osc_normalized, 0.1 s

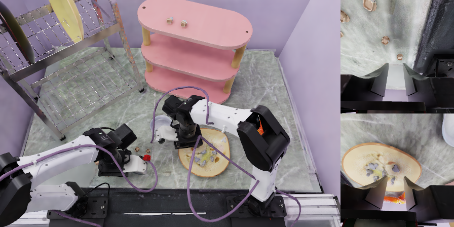R 237 -104 51, 0 0 -100, 99 17 0, 40. L 130 208 52, 3 -6 -100, -100 5 -4, 38. Camera -174 7 947, 51 -2 -86, -1 -100 1

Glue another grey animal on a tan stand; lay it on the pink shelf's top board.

[0.000, 0.000, 0.000, 0.000, 0.000, 0.000, 0.06, 0.000, 0.000, 0.000, -0.003, 0.002, 0.000, 0.14]
